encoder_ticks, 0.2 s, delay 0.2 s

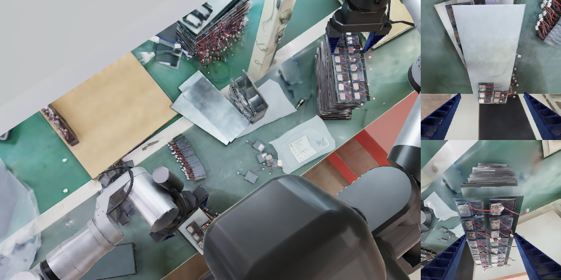R joints -55 -80 46 -52 -97 101 -72, 294 -513 192, -21 14 -97, -54 -84 0, 80. L joints -59 44 -69 -116 74 82 0, 195 58 73, -20 -11 -97, 13 -99 9, 103. Camera 148 22 1119, 17 -12 -98, -59 -81 0
1428,1136,2575,1459,942,3195,1228,80,1377,2546,1260,727,2887,2978,2045,103

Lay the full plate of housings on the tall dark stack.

1418,1143,2582,1484,950,3196,1212,69,1381,2545,1256,729,2883,2974,2050,103
